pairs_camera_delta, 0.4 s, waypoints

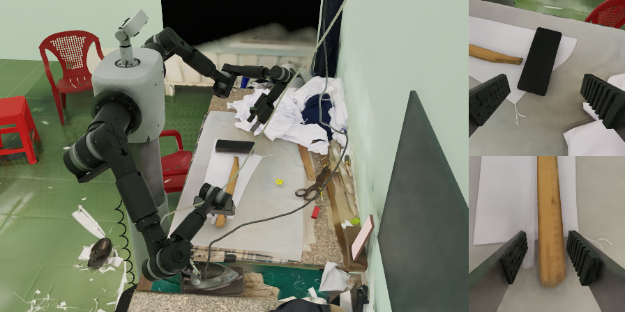R -57 226 1906, 15 38 91, 98 8 -19, 45. L 81 -149 2283, -55 73 40, -14 -56 82, 80. Camera 1297, 0 -83 -56

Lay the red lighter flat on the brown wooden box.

R: position x=+147 y=-30 z=-7 rotation rx=+2.2 ry=+6.3 rz=+3.9 grip=-1 | L: position x=+0 y=+0 z=+0 rotation rx=+0.1 ry=-0.1 rz=+0.0
